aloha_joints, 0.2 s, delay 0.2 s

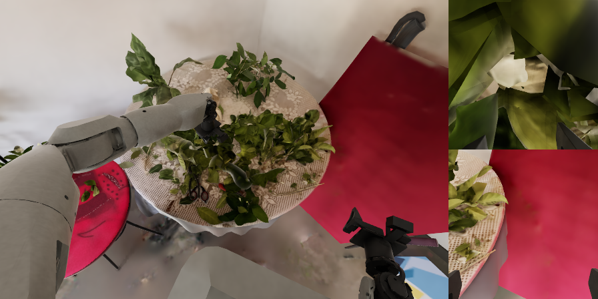R joints 31 -4 -4 126 -5 -26 0, 447 -258 246, 94 -2 -34, -2 -100 1, 89. L joints 45 46 -66 -66 -24 -2 70, 621 361 80, -3 -1 -100, -94 35 2, 44. Torso joints -123. Base. Head 24 56. Camera 130 81 843, 51 21 -84, 40 -92 1
[0.792, 0.798, -1.152, -1.152, -0.419, -0.042, 1.226, 0.49, 0.539, -0.065, -0.066, 2.205, -0.079, -0.448, -0.006, 0.99, -0.123, 0.000, 0.000, 0.000, 0.422, 0.986]

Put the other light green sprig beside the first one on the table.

[0.808, 0.942, -1.106, -1.355, -0.372, 0.026, 1.292, 0.44, 0.539, -0.065, -0.066, 2.205, -0.079, -0.448, -0.006, 0.99, -0.123, 0.000, 0.000, -0.001, 0.422, 0.986]
